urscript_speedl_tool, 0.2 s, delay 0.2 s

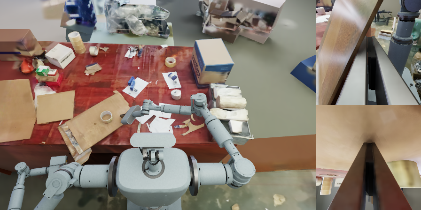R -269 1151 690, -65 69 32, -45 0 -90, 0. L -485 1133 309, 96 17 20, 20 1 -98, 0. Camera 1188, 1 82 57, 100 -1 0

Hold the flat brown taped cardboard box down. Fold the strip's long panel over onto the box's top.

speedl(in_tool([0.000, 0.000, 0.000, 0.00, 0.00, 0.00]), a=5) # right
rq_move(255) # right
speedl(in_tool([0.045, -0.032, -0.021, 0.00, 0.00, 0.00]), a=5) # left
rq_move(255) # left
